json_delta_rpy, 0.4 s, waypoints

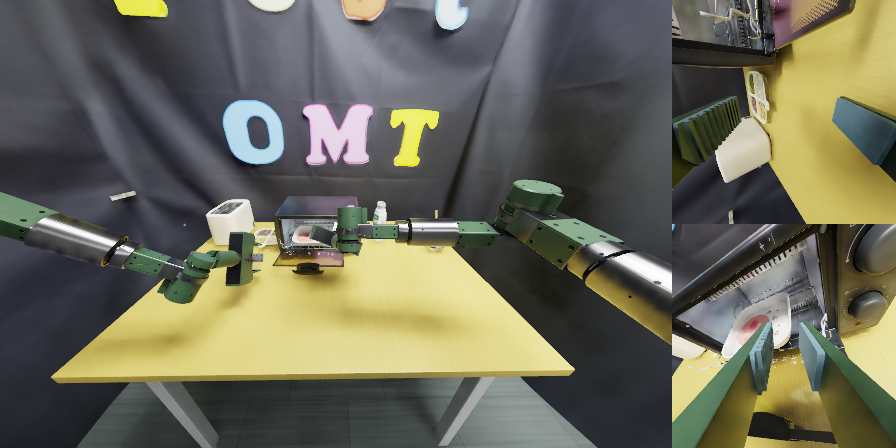R 731 26 140, 88 19 -43, 0 -92 -40, 23. L 690 290 79, 82 -1 -57, -58 0 -82, 85. Base. Camera 129 1 491, 90 0 -44, 0 -100 0

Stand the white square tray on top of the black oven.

{"right": {"position": {"x": 68.0, "y": 1.3, "z": -24.7}, "rotation": {"roll": 0.0, "pitch": -0.1, "yaw": -0.5}, "grip": 0.25}, "left": {"position": {"x": 0.1, "y": 0.0, "z": 0.3}}}
